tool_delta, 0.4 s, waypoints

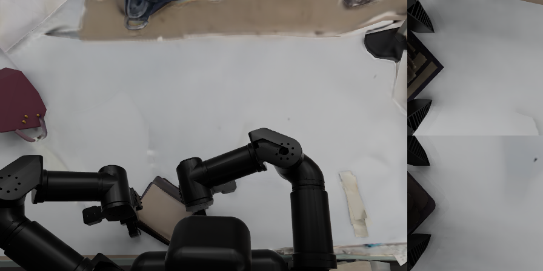R -39 1208 312, 1 100 0, 26 0 -97, 94. L -261 1210 271, 0 100 0, -26 0 97, 94. Camera 1198, -2 90 44, 100 2 0

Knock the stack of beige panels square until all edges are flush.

R488500500499499500499 L500500500499501500500
